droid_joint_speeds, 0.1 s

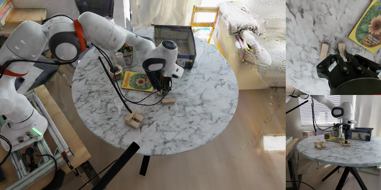R joints -14 49 -8 -83 9 133 -7, 678 -242 23, 0 1 -100, 31 95 1, 24. Camera 131 -729 942, 38 47 -80, 78 -63 0

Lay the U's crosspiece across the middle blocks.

[-0.17, -0.62, 0.05, -0.73, -0.09, 0.13, -0.74, 0.87]
